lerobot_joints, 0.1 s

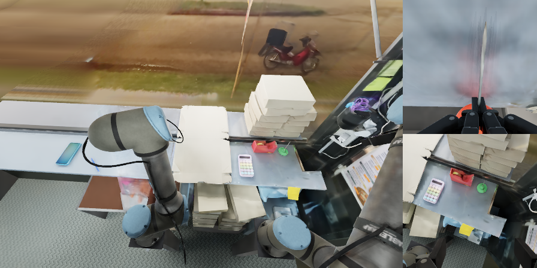R joints -121 -63 -91 -102 107 -51, 244 -518 512, 38 12 -92, 36 -93 3, 87. L joints -70 -113 -113 -85 103 13, 351 353 30, -65 -3 -76, 5 -100 -1, 3. Camera -116 40 948, 62 4 -78, 6 -100 0
{"right_j1.pos": -121.5, "right_j2.pos": -62.8, "right_j3.pos": -90.8, "right_j4.pos": -102.0, "right_j5.pos": 107.1, "right_j6.pos": -51.4, "right_grip.pos": 100, "left_j1.pos": -69.9, "left_j2.pos": -112.5, "left_j3.pos": -112.9, "left_j4.pos": -85.1, "left_j5.pos": 102.7, "left_j6.pos": 12.9, "left_grip.pos": 4}

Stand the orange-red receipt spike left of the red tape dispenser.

{"right_j1.pos": -121.5, "right_j2.pos": -62.8, "right_j3.pos": -90.8, "right_j4.pos": -102.0, "right_j5.pos": 107.1, "right_j6.pos": -51.4, "right_grip.pos": 100, "left_j1.pos": -72.8, "left_j2.pos": -105.4, "left_j3.pos": -112.7, "left_j4.pos": -88.0, "left_j5.pos": 102.2, "left_j6.pos": 11.2, "left_grip.pos": 0}
